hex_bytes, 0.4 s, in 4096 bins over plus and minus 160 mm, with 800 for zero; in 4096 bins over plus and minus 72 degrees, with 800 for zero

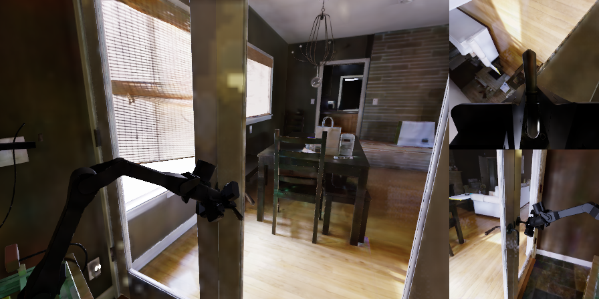R 28 386 755, 73 54 43, -68 64 36, 11. Camera 546, 0 22 98, 100 0 0

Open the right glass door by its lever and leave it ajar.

9287FF7007C77E47FFFFF
